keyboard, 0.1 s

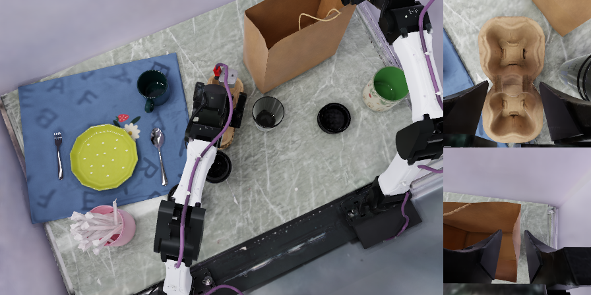R 289 991 638, -48 41 78, 85 1 52, 39. L -12 1221 385, 17 72 67, 97 -1 -24, 87. Camera 1309, -1 98 21, 100 1 0

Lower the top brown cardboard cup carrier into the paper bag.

R> f2 L> a1 f3
